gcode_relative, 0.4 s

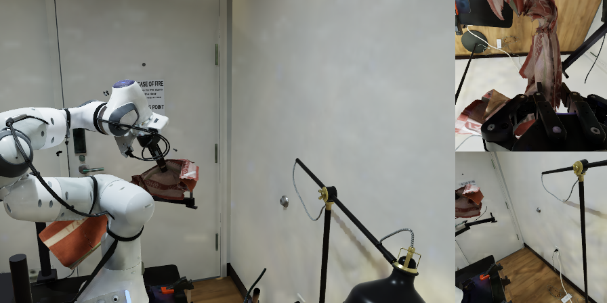R 165 291 386, 35 30 -89, -13 95 27, 31. Camera -24 -1216 850, 26 93 -26, 96 -27 0

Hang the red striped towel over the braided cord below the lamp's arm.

G91 G1 X0.0 Y0.0 Z0.0 A0.0 B0.0 C0.0 S0.0
